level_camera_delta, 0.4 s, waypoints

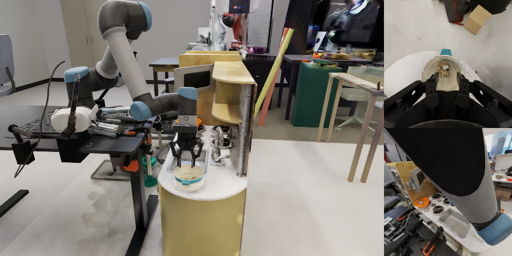R -24 502 870, -3 95 -31, -100 0 8, 42. Camera 601, 0 37 93, 100 0 0

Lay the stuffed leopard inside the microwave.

R511568476494508493501
